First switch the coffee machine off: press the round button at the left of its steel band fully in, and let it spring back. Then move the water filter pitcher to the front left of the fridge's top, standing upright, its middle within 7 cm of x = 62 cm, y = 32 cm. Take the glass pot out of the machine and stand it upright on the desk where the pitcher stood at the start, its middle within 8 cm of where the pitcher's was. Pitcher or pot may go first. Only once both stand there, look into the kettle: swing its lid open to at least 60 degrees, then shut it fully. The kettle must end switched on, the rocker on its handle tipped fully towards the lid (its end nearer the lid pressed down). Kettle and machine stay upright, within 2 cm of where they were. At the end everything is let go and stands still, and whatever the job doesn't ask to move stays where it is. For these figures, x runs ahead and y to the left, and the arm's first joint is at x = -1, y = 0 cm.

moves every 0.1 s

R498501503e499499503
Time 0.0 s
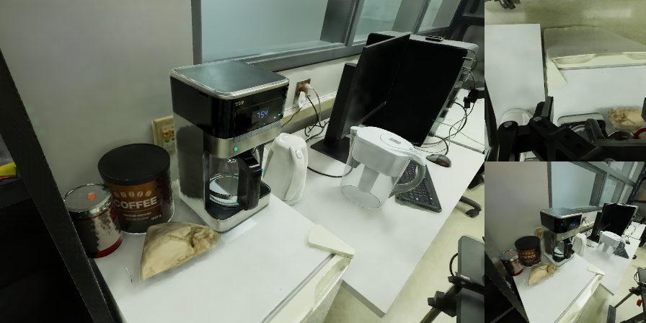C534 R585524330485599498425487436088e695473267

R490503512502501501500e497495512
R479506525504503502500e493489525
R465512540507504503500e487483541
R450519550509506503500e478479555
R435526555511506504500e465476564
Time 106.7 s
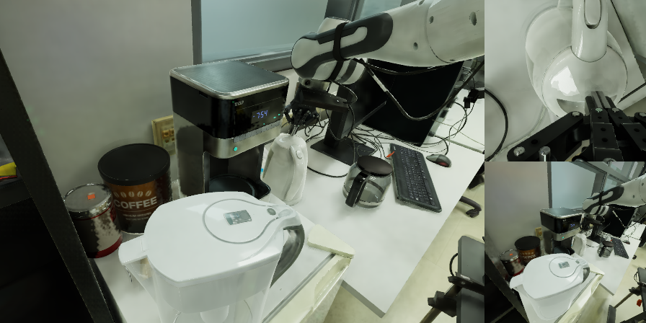C534 R548602448483598509402485485000e603509335

R509479461522502495500
R513485465517502496500
R517490469514504497500
R519491478513505498500
R518490485513505498500
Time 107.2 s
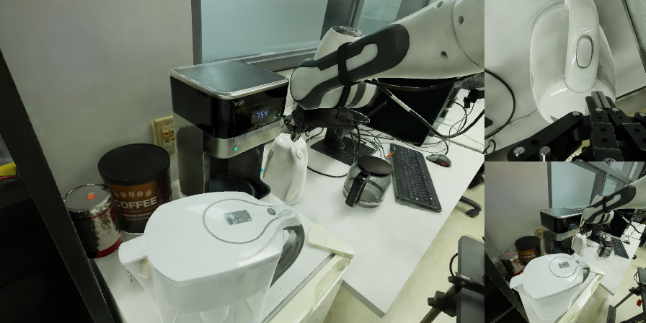C534 R548601436489594533402495482000e598500313

R514488488512505499500
R510488491510505500500
R508487494509505500500
R507487497509505501500
R506487499509505501500
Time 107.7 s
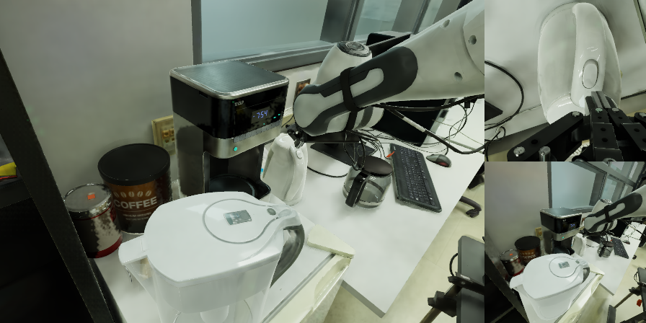C534 R550603430492590543402500483000e596499305

R505488500509505501500
R504487502507505501500
R504486506506505501500
R503484509505504501500
R503484512504504501500e500500497
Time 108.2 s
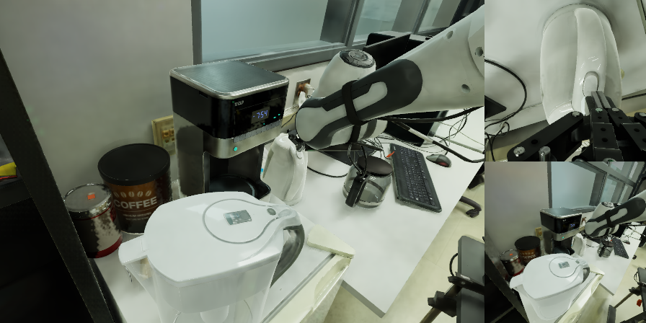C534 R551604428493588547401501483000e596499302

R502484512504504501500e500500498
R501484512503504502500
R500486509503503502500
R499490506
R497494502
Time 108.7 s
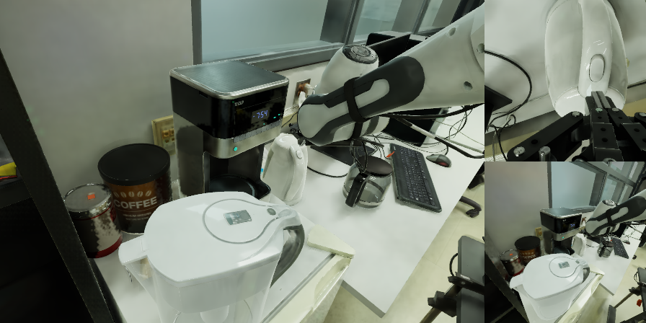C534 R552600431493586550401500487000e596499301

R497498500
R497500500
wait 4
R501508499499499499500
R502513499
R502514499499498500500
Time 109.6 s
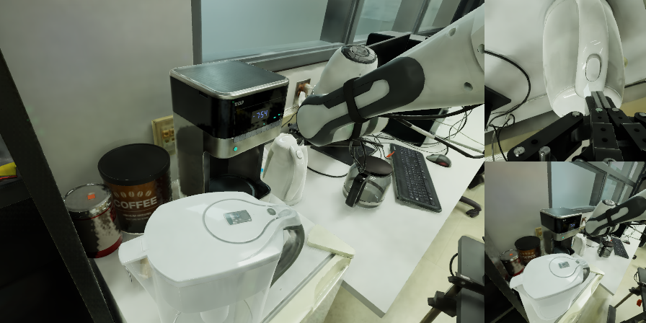C534 R551601430493586550401500487000e596499301

R502516500
R502516501
R501513501
R501512502
R500511502
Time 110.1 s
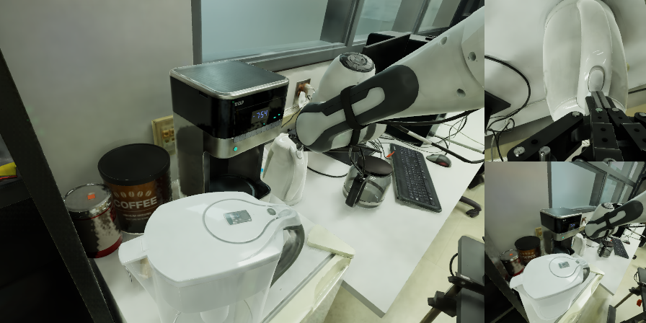C534 R552605430493587549401500487000e595500303

R499510505
R499508508
R498506510
R498505508
R497505506
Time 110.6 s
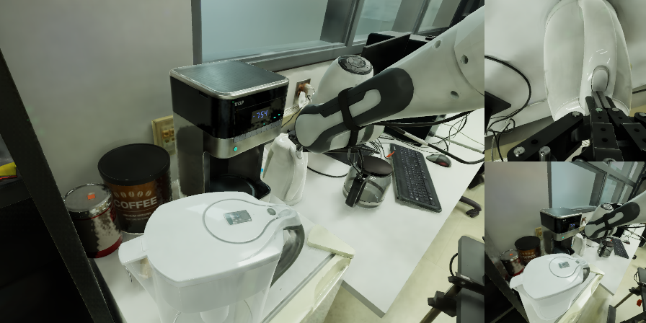C534 R552606432494587550401500487000e595501304

R497505503
R497505502
R498505502
R498505502
R499505502
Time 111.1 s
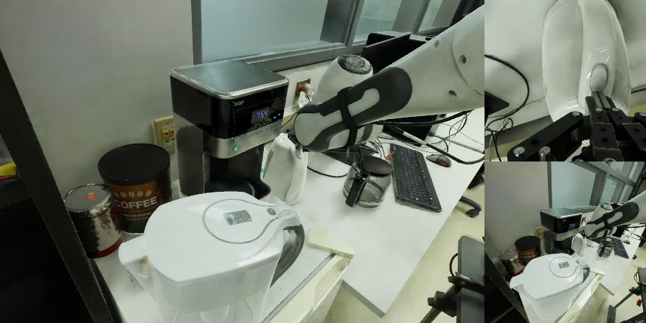C534 R551606432493587550401500486000e595501305

R499505501
R500504500
R500502499
hold
hold
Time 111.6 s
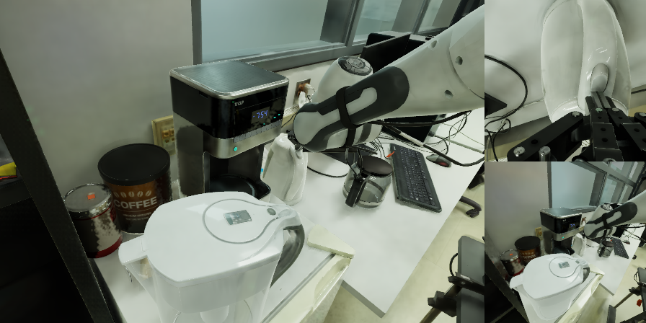C534 R551607433492587549401500485000e595502306

hold
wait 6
R500490500499500499540
R500478500499500499540
R500458503494500498540
R500438505490500498540
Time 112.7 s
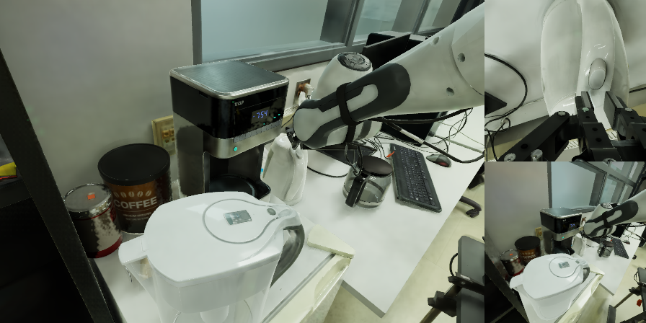C534 R551605433492587549401500484020e595502305

R500432506488501498540
R502433505487502499540
R504452501490502499540
R505469500494502499540
R507483499496502499534
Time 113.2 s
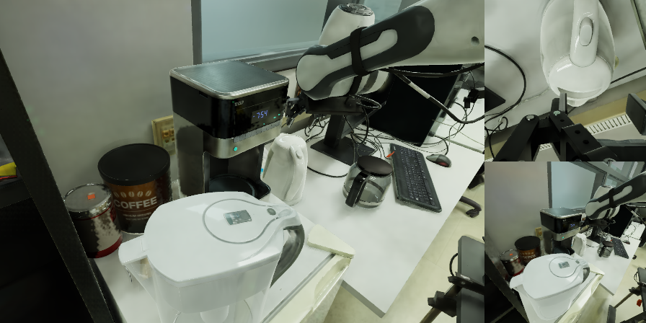C534 R549588435492592539401499483067e599496307

R507489498498503498525e509490503
R507490498498503499517
R506489498498503499508
R504490498498502500500
R503491498
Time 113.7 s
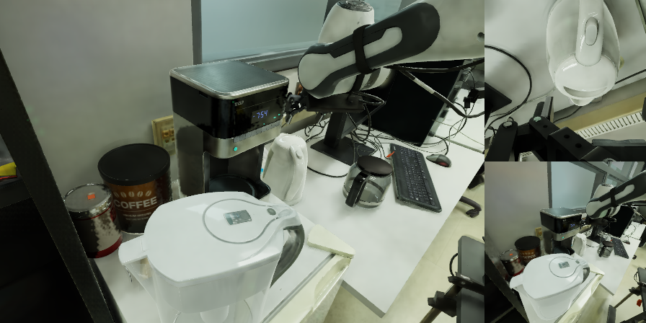C534 R551586435495592538401501485088e600494307

R501494498
R500498498
R499501498
R500503499
R501504500
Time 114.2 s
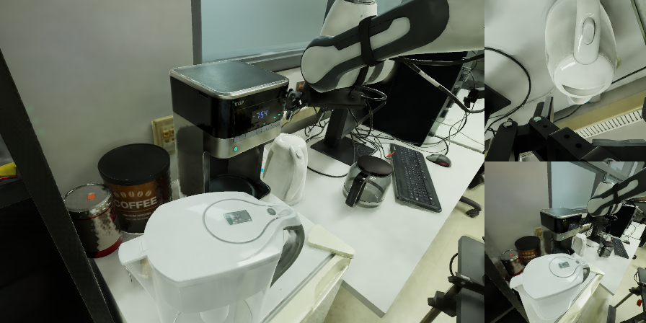C534 R550585435494593537401500485088e602493307

R501503501
R502502501
R502501502
R502501502
R501501502
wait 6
R500499502
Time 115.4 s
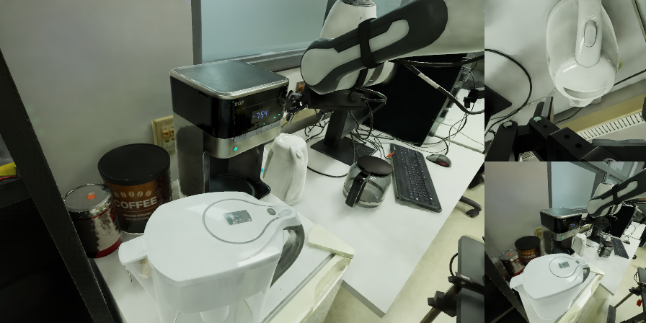C534 R551586434495593537401500485088e602493307

R500498502
R499498502
R500498501
hold
hold
hold
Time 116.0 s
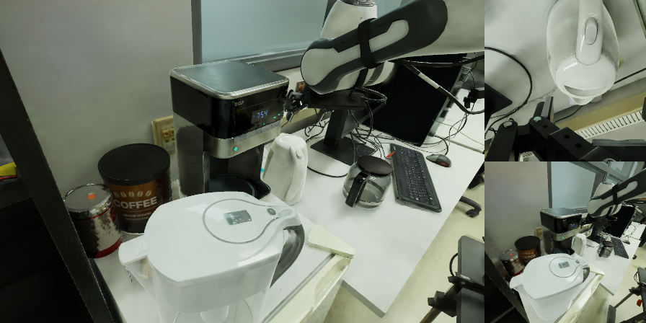C534 R551585435495593537401500485088e602493307

done
